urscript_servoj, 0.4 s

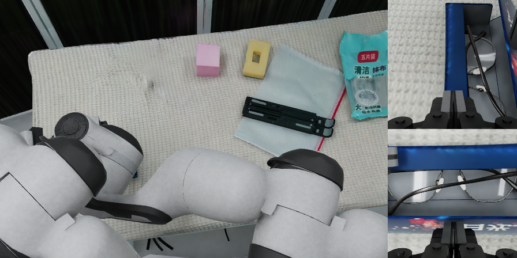R joints 65 44 -7 -85 7 130 9, 373 368 77, 0 2 -100, 3 -100 -2, 1. L joints 29 32 12 -117 -45 104 112, 426 430 53, 3 -77 -64, -100 -5 1, 1. Camera 44 170 1180, 35 -5 -93, -14 -99 0
servoj([1.1265, 0.7704, -0.1258, -1.4839, 0.1166, 2.2629, 0.1517]) # right
rq_move(251) # right
servoj([0.5041, 0.5562, 0.2139, -2.0507, -0.7838, 1.8148, 1.9606]) # left
rq_move(251) # left

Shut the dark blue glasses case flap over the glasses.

servoj([1.1225, 0.7889, -0.1240, -1.4501, 0.1125, 2.2269, 0.1370]) # right
rq_move(255) # right
servoj([0.5070, 0.5789, 0.2084, -2.0552, -0.7998, 1.8443, 1.9917]) # left
rq_move(255) # left
